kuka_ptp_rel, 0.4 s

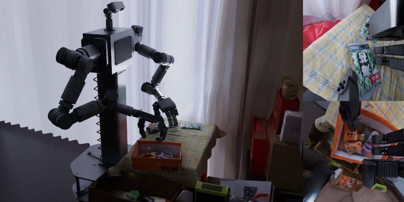R joints -107 59 -139 136 137 47 26, 370 -296 128, -5 -24 -97, -100 9 3, 49, tips -60 -62 140, -71 -118 137, -47 -137 136, -6 -90 63. L joints 11 113 -103 104 24 -96 42, 327 150 26, -1 4 -100, 91 -41 -3, 64, tips -57 75 134, -69 145 127, -47 171 130, -11 105 32. Camera 907 -1738 897, -32 88 -34, 94 35 0

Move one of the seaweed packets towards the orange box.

R: GRIP(51.0)
R: SET_index({index_x -0.5, index_y -0.9, index_z 0.5})
L: PTP_REL {A1 -2.91, A2 0.60, A3 1.76, A4 0.43, A5 1.83, A6 3.74, A7 -2.33}
L: GRIP(97.7)
L: SET_thumb({thumb_x -1.3, thumb_y -13.1, thumb_z 7.3})
L: SET_index({index_x -11.6, index_y 22.9, index_z 2.9})
L: SET_middle({middle_x -11.9, middle_y 23.1, middle_z -1.5})
